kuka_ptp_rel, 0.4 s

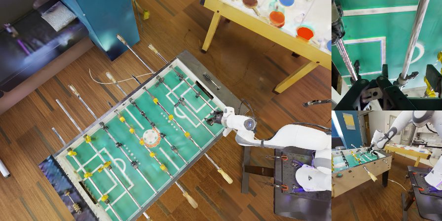R joints -30 47 8 -88 -26 168 37, 773 -316 166, 50 -24 -83, 62 77 16, 58. Camera 1045 -2 1396, 4 -25 -97, -99 -16 0

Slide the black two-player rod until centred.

PTP_REL {A1 2.50, A2 9.40, A3 -1.91, A4 11.20, A5 0.63, A6 1.07, A7 1.25}
GRIP(58.2)
